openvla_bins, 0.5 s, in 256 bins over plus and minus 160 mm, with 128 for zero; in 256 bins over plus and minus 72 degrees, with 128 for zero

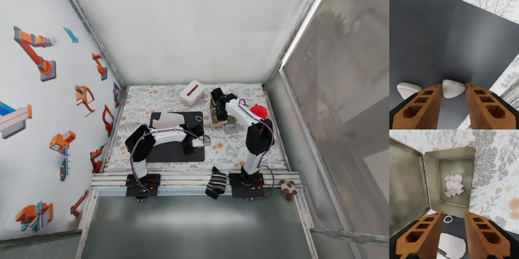R 169 -90 981, 11 17 98, 10 98 -19, 34. L -40 132 989, 1 48 88, 31 83 -46, 37. Camera 954, -2 -48 -88

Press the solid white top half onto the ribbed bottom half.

128 128 128 128 128 128 89 128 126 126 128 128 128 137
